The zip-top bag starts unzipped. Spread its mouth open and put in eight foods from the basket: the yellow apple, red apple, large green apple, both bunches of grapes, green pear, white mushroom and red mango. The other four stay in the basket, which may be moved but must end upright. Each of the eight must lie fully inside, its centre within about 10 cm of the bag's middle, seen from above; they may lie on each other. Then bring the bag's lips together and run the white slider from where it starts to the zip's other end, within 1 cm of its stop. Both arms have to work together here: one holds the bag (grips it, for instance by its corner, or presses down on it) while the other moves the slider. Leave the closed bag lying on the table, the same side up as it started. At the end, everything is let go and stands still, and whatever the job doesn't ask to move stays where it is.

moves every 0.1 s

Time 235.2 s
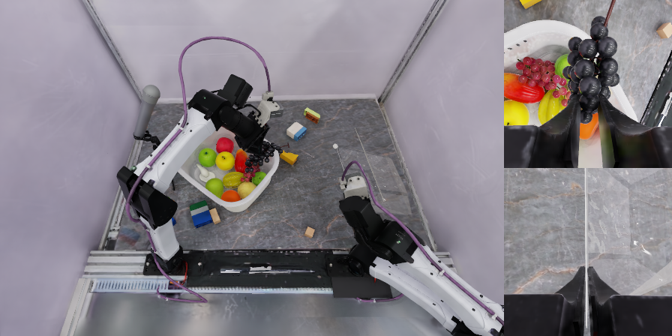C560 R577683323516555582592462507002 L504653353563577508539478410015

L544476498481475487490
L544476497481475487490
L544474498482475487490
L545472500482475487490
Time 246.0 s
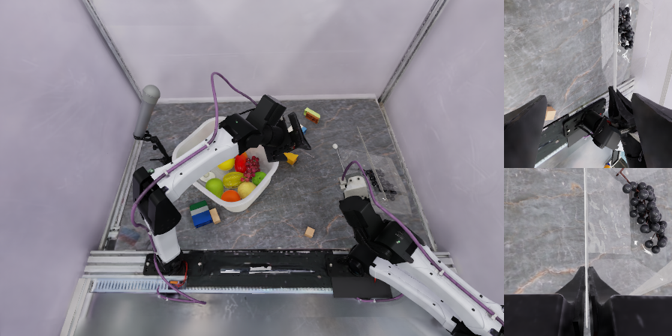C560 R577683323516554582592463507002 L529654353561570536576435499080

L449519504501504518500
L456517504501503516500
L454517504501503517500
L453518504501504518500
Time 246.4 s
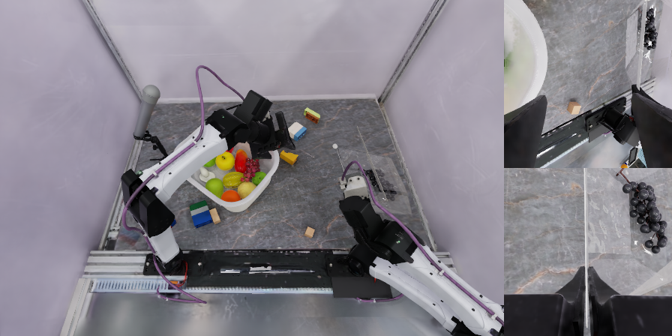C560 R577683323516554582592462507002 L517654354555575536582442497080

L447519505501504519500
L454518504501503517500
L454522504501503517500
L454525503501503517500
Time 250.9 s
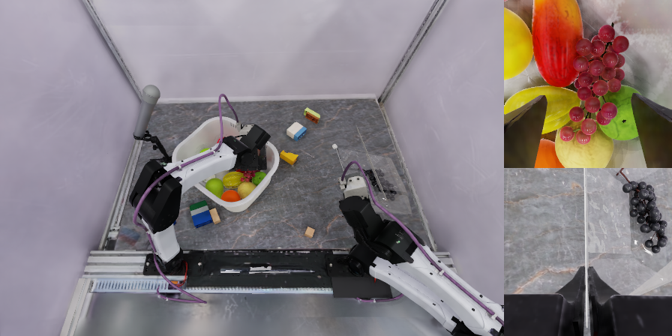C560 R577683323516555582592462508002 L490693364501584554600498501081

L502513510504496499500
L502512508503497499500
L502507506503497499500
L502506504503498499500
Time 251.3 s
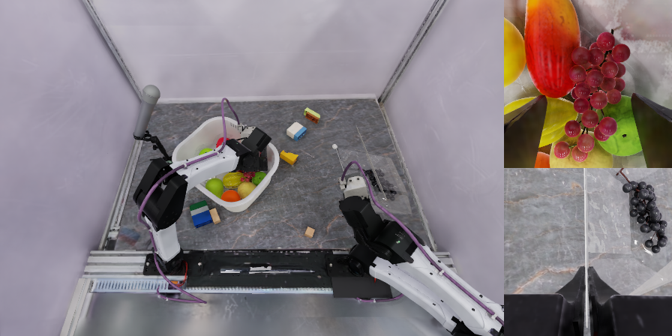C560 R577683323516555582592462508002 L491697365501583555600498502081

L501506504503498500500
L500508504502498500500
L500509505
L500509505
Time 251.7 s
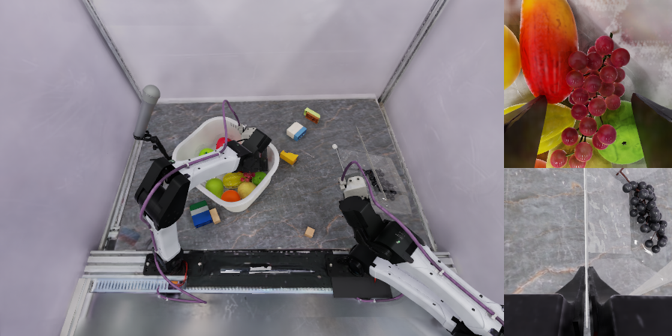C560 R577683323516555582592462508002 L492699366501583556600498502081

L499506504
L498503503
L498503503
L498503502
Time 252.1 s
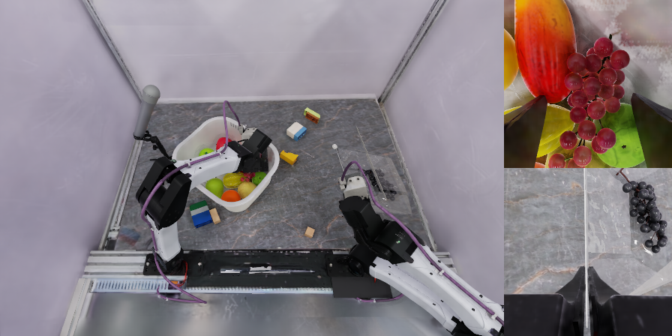C560 R577683323516555582592462508002 L492700366501583556600497502081

L498503502
L498502502
L498502502
L498502501
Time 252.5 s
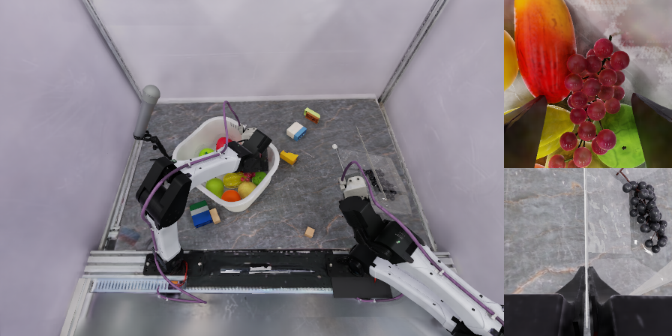C560 R577683323516555582592462508002 L492700367501582557600497502081

L498502501
L498502500
L498502500
L498501499
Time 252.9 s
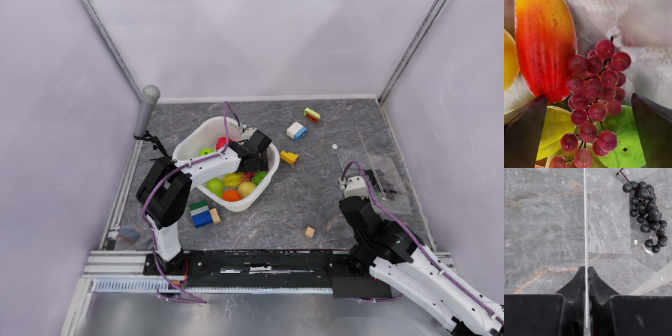C560 R577683323516555582592462508002 L492700367500582557600497503081

L499501499
hold
hold
hold
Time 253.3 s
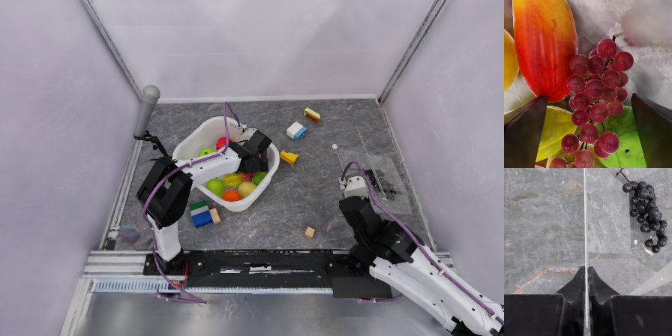C560 R577683323516555582592462508002 L492700367500582557600498503081

hold
L500499500500500500460
L500499500500500500460
L500499499500500499460
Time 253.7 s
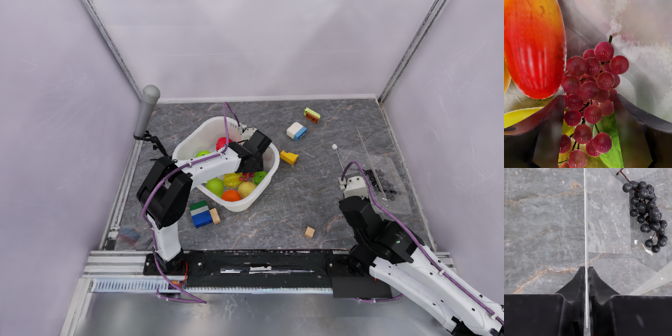C560 R577683323516555582592462508002 L492700367500582558600497504046

L499500498499500500460
L499500498499500500460
L497503496498501502460
L497504496498501502461
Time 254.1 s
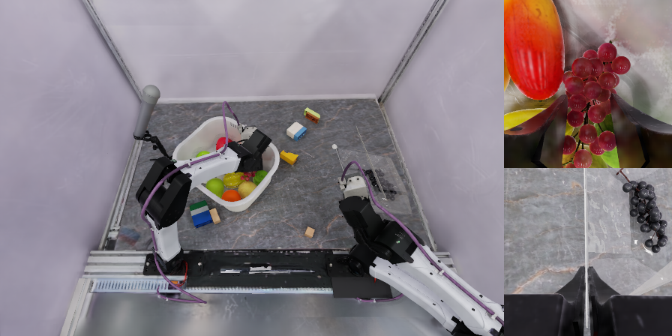C560 R577683323516555582592462508002 L492699368501581559600496504040

L497503496498501502461
L494490491
L492476486
L488459481
L488441478
L493421479501501497490
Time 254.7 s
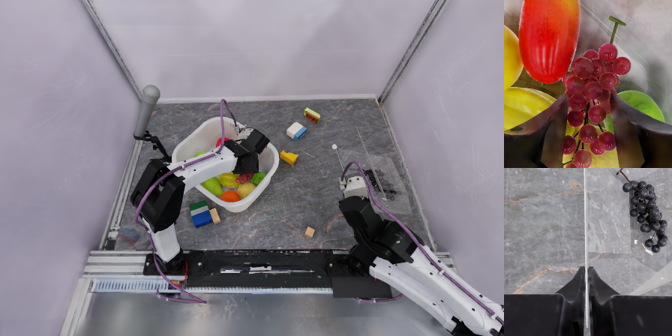C560 R577683323516555582592462508002 L487695362496585553600502504039

L500428488504501495490
L503421489505500493490
L507420485504500490490
L512412480502501487490
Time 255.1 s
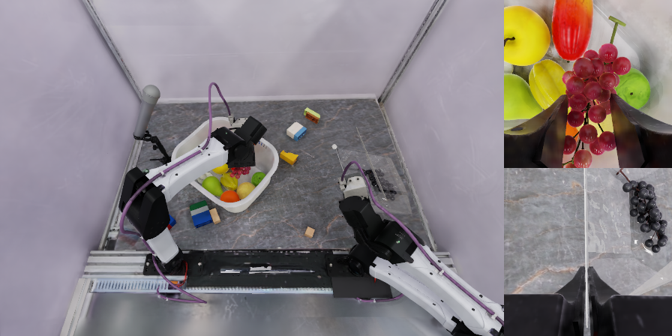C560 R577683323516555582592462508002 L485677359497585553600501506039

L513426483503501487490
L520430482503502485490
L526437480501502484490
L540446484500502481490
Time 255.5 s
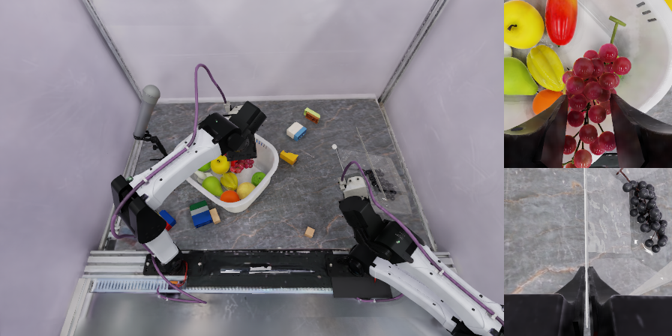C560 R577683323516555582592462508002 L489660355505584554599490505039

L551455489500502478490
L551472492499502480490
L554484494498502481490
L558484497499502480490
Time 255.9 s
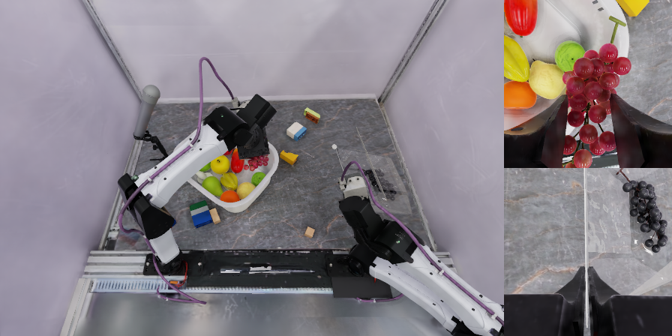C560 R577683323516555582592462508002 L500656353516585550598479505039

L563480499501501477490
L556476502503501478490
L558474502504501476490
L560472502504501475490
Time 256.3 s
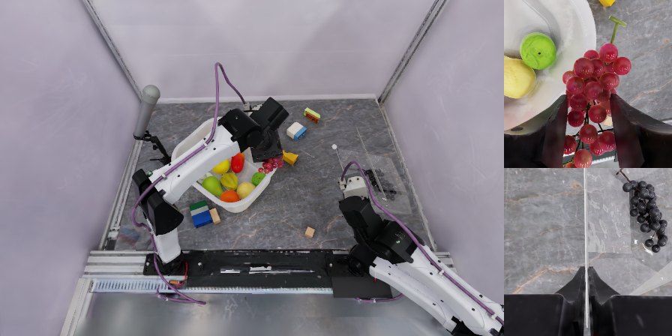C560 R577683323516555582592462508002 L510658352523585547595471507039

L567472502504502473490
L559471502504502476490
L560472500504502474490
L561471499504502472490
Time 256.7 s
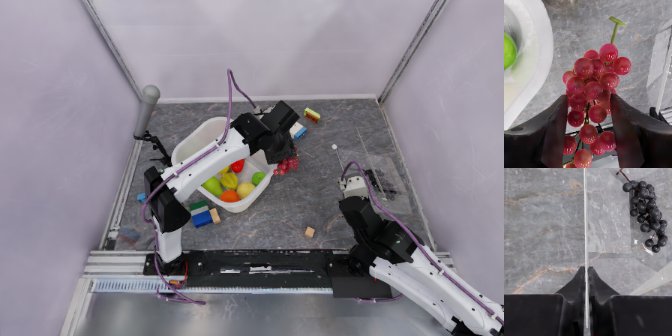C560 R577683323516555582592462508002 L523659352535582545590458508039

L567470498504502470490
L570476495502502470490
L570483493501502471490
L566486492500502472490
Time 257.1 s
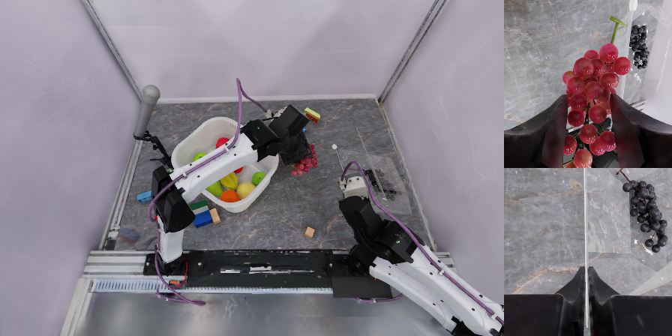C560 R577683323516555582592462508002 L536659351547575545582443508039

L554481493501502476490
L549475495502503476490
L545472496503502477490
L542473495503503479490
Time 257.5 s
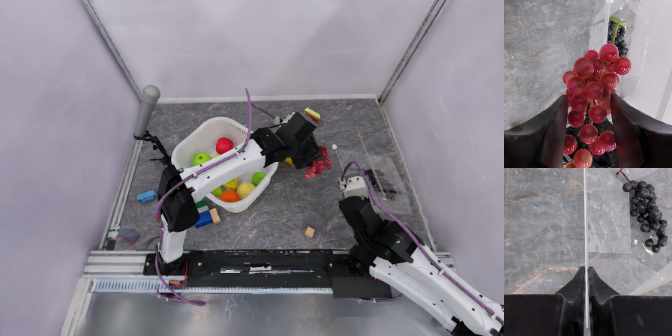C560 R577683323516555582592462508002 L546661350557570544574434511039

L539476494503503481490
L536477493503503483490
L532476493503503484490
L529475493503503484490
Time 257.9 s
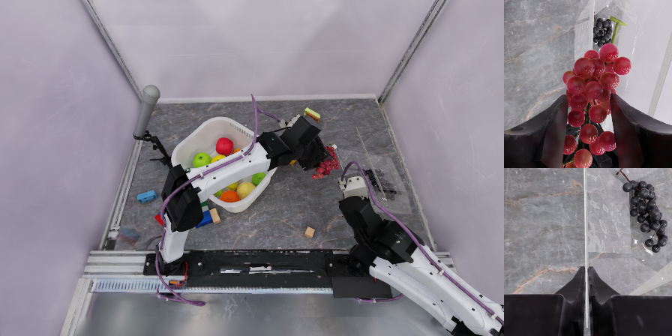C560 R577683323516555582592462508002 L553661350562565544568428511039

L528475493503503485490
L527476493503503485490
L527476493503504486490
L524476493503504487490
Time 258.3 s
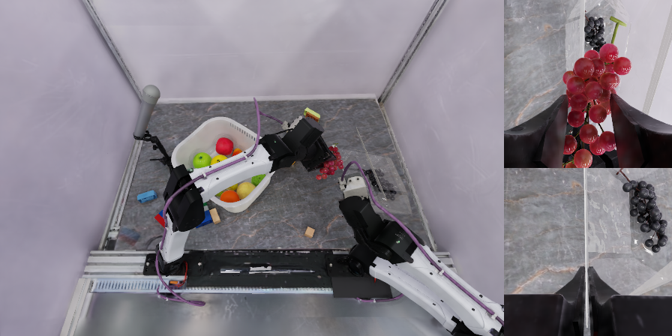C560 R577683323516555582592462508002 L555661350564563543565425512039

L521476493503504488490
L519475494504503489490
L517474494504503489490
L517474493504503489490
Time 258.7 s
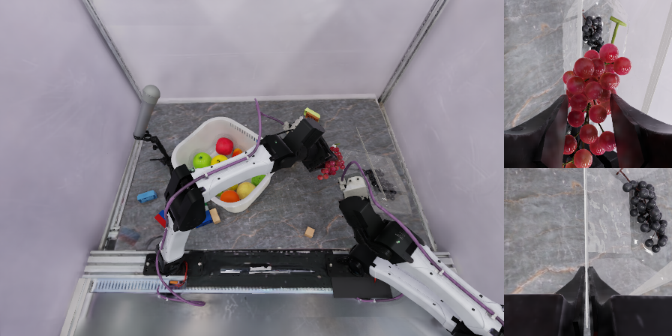C560 R577683323516555582592462508002 L557662349565562543564424512039

L516475493504503490490
L515476494504503491490
L511480496503503492490
L506483500502501494490
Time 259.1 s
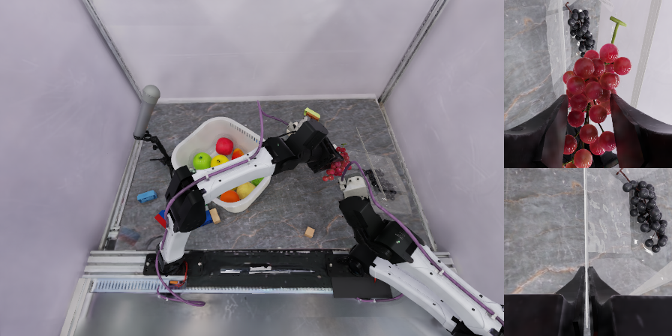C560 R577683323516555582592462508002 L561659347570558542560420509039

L502487503502500496490
L500491503
L498492502
L498494502
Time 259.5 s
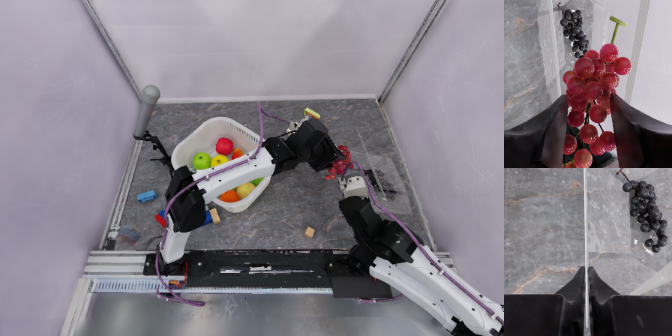C560 R577683323516555582592462508002 L561657347571556542558419508039

L498494501
L498494501
L499494500
L499494500
L499494500
L499494500
L499495500
L499495500
L499495500
L499496500
L499498500
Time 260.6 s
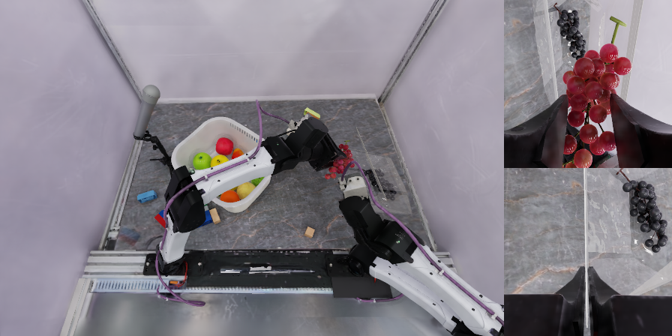C560 R577683323516555582592462508002 L561656347572555543557418507039

hold
L499502500
L500503499
L500502500
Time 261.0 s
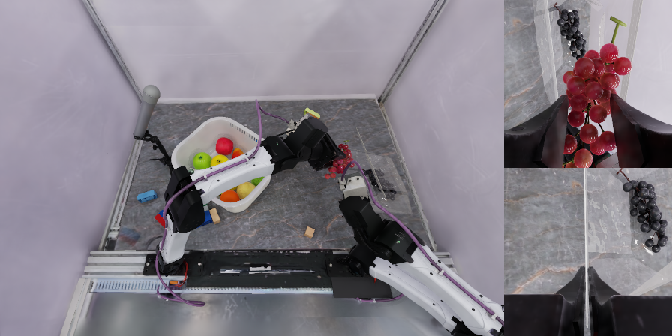C560 R577683323516555582592462508002 L561655347572555543558419508039

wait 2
L511512502
L521523503
L520523504
L528536505498499501490
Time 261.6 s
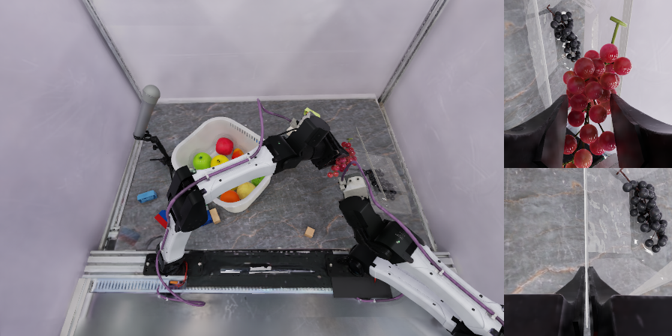C560 R577683323516555582592462508002 L563654348573553543556417507039

L531544505498499502490
L528538504
L529534504
L526528504
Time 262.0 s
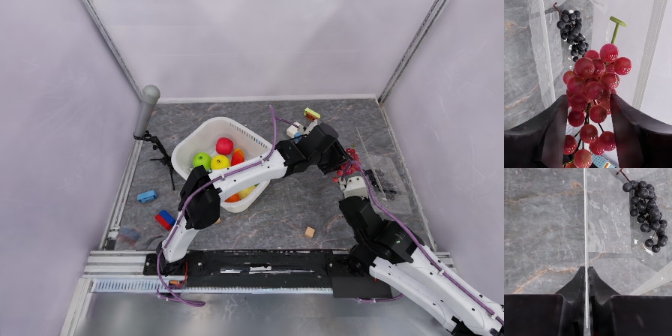C560 R577683323516555582592462508002 L570663348572555542558419508039

L528523506
L521524504
L518527503
L515529503
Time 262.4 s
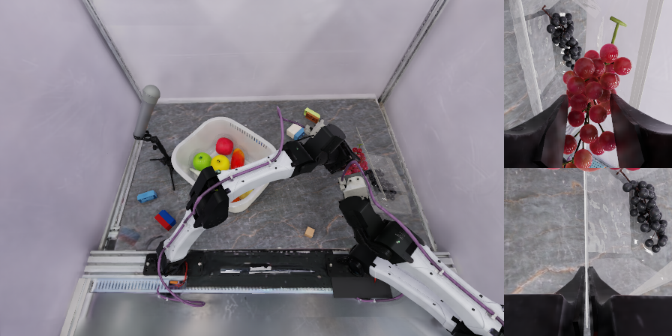C560 R577683323516555582592462508002 L575664349573554542556418507039

L516527503
L515529502498499502490
L514528501498499502490
L515527499
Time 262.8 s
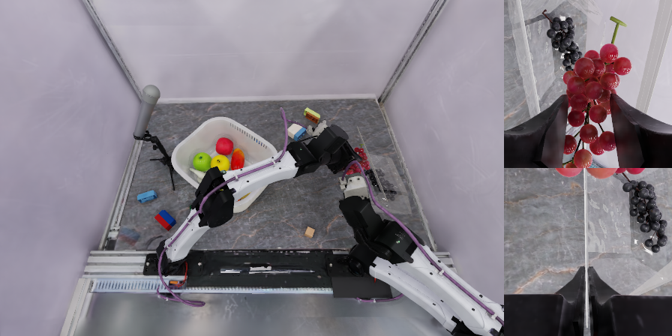C560 R577683323516555582592462507002 L578666351572554543556418508039

L515526499
L514524498
L512522498
L510520497
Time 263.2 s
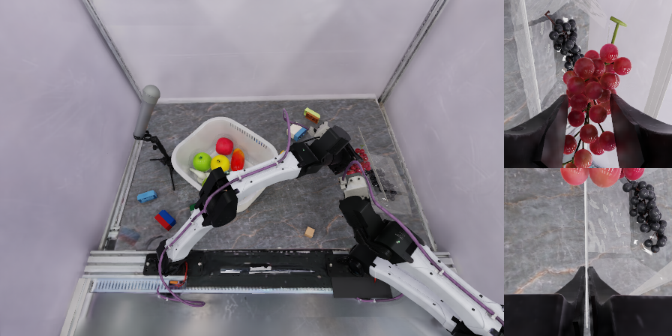C560 R578683323516554582593463506002 L579668351572554543557418508039

L509518497
L509518497
L509518497
L508517497
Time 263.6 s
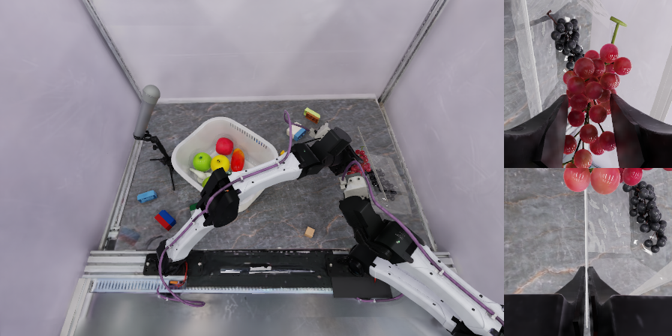C560 R577683323516554582592462507002 L580669351571555543557419509039

L506512498
L502504501
L499499503
L499497504
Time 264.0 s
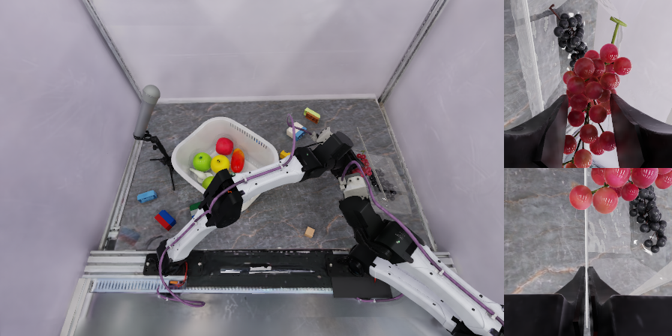C560 R577683323516555582592462508002 L582673349571556542558419509039

L499497504
L499498503
L499498502
L500498501
L500498501
hold
L500498500
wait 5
L500498500
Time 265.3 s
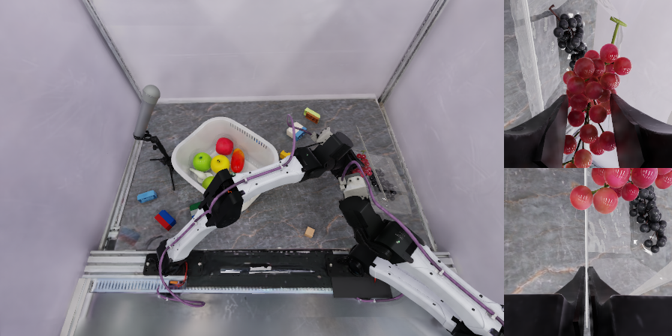C560 R577683323516555582592462508002 L582673349572556542558419509039

L500498500
L500498500
L500498500500500500520
L500498500500500500520
L500497500500500500519
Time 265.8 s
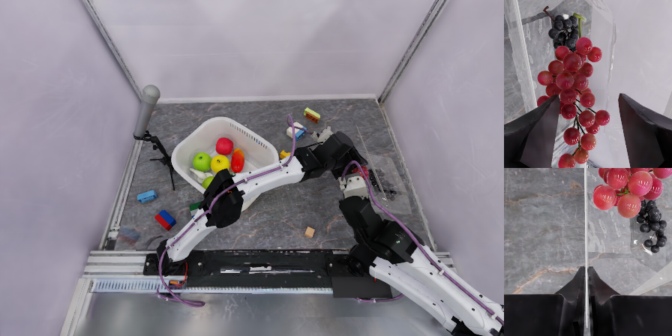C560 R577683323516555582592462508002 L583672350573553543556417508057

L497502498
L496505497499500504500
L495505498499500504500
L495505498499500504500
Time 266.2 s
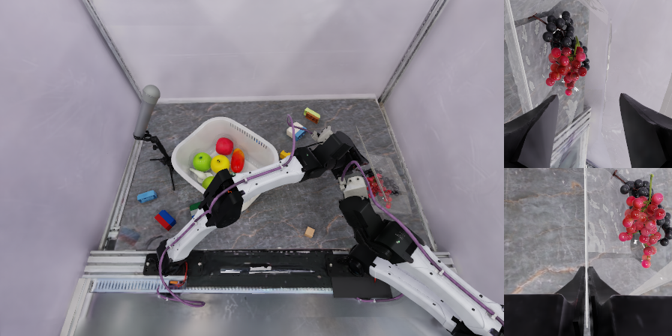C560 R577683323516555582592462508002 L583672350573553543556417508057

L482495498499500503500
L470483497
L453467495
L441451497
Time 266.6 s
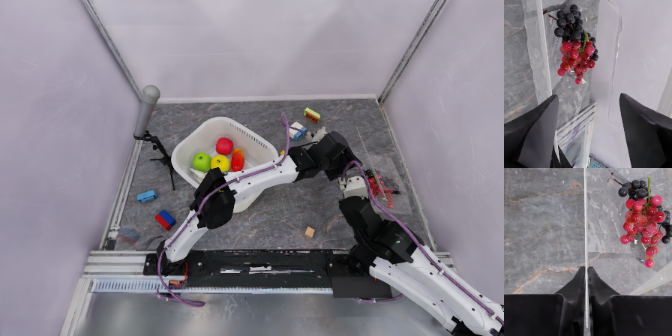C560 R577683323516555582592462508002 L575668347571556542558419510057

L441454502504504501526
L446468504506509504526
L456494504509516509518
L461519502510522515500
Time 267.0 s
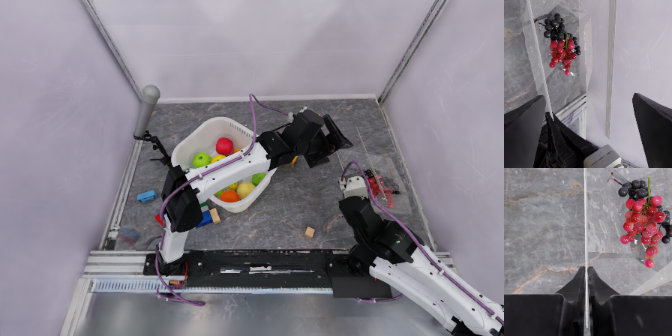C560 R577683323516555582592462508002 L560650350575550544554416503083

L463531501511525518500
L463529500512527518500
L462520499513528517500
L461513498514529515500
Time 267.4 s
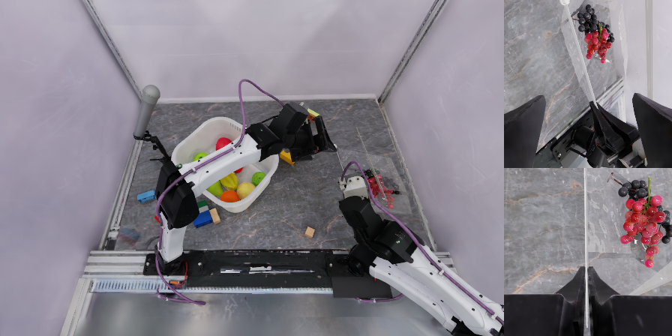C560 R577683323516555582592462508002 L549656353574558533566427480083

L461509498515529514500
L461506498515529513500
L462503499515529513500
L463499500515529512500
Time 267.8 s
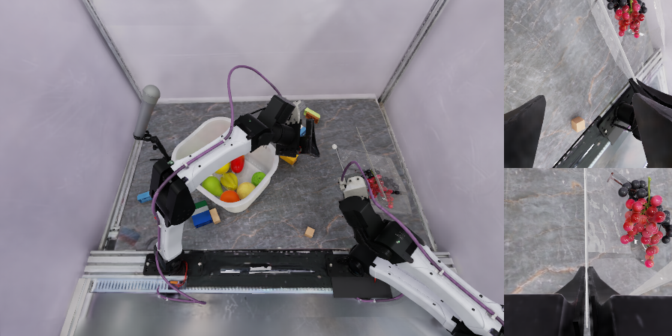C560 R577683323516555582592462508002 L538659355573565524567440456083

L463497501516530511500
L463500501515530511500
L462506500514530513500
L462508500513529513500
